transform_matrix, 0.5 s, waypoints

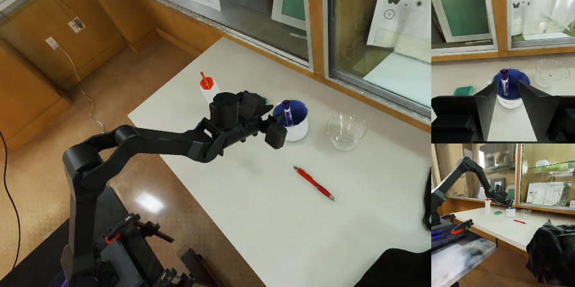R 609 -25 129, 91 -4 -42, -8 -100 -6, 35. Camera 310 -403 704, 17 60 -78, 70 -63 -34
matrix: 0.411 -0.077 0.908 0.609 -0.087 -0.995 -0.045 -0.025 0.907 -0.061 -0.416 0.129; gripper: 0.035

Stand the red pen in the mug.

matrix: 0.447 -0.632 0.633 0.569 -0.708 -0.682 -0.180 -0.085 0.546 -0.368 -0.752 0.102
